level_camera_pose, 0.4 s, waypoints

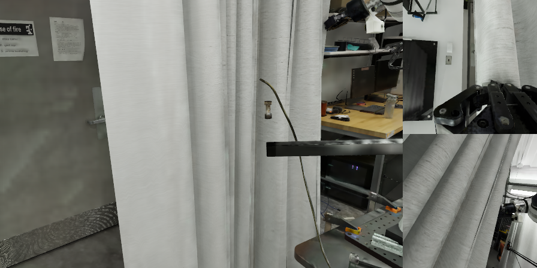R 437 -31 1176, -64 50 58, -67 1 -75, 6. Camera 548, 0 30 95, 100 0 0
R609492544436550558433501425006

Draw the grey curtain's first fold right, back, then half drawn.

R623492555442550565425500434000
